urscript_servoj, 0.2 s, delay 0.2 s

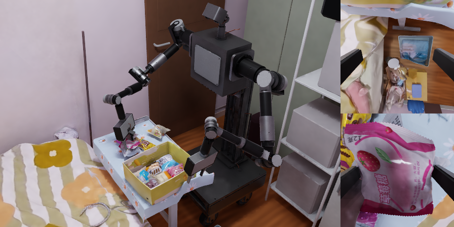R joints 157 -97 -125 -38 40 101 -97, 579 -73 80, -10 15 -98, 82 57 0, 79. L joints -116 -57 112 -114 -53 110 47, 494 441 188, 9 -19 -98, -99 -9 -7, 76. Camera 1212 1303 1316, -46 -69 -56, -83 56 0
servoj([2.7369, -1.6850, -2.1740, -0.6596, 0.6929, 1.7629, -1.6883]) # right
rq_move(10) # right
servoj([-2.0272, -0.9872, 1.9482, -1.9811, -0.9168, 1.9160, 0.8149]) # left
rq_move(19) # left

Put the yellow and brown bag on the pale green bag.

servoj([2.7422, -1.6837, -2.1702, -0.6705, 0.6940, 1.7779, -1.6835]) # right
rq_move(1) # right
servoj([-2.0274, -0.9937, 1.9512, -1.9815, -0.9162, 1.9139, 0.8105]) # left
rq_move(20) # left
